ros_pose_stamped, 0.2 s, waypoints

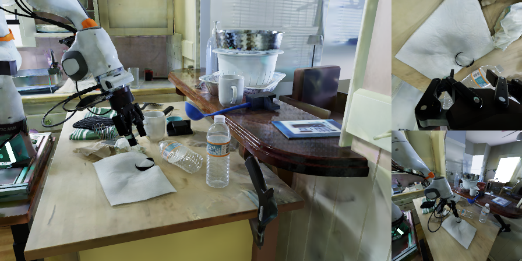R 423 -270 90, 32 -16 -94, 45 89 0, 77. Camera 356 -1162 440, 25 91 -34, 96 -27 0
pose: {position: {x: 0.4227, y: -0.2702, z: 0.0897}, orientation: {x: 0.227, y: 0.957, z: -0.042, w: 0.175}}
gripper: {position: 0.0766}

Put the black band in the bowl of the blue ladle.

pose: {position: {x: 0.4274, y: -0.2750, z: 0.0758}, orientation: {x: 0.227, y: 0.957, z: -0.042, w: 0.175}}
gripper: {position: 0.0774}
